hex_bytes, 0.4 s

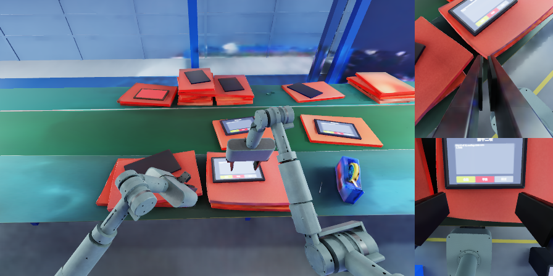R 142 599 535, -1 95 30, 100 0 3, 88. L -58 602 423, 41 79 47, 75 0 -66, 5. Base. Camera 807, 0 64 77, 100 1 0

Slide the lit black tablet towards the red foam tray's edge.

800800800800800800016800800800800800800F4D8FA813807
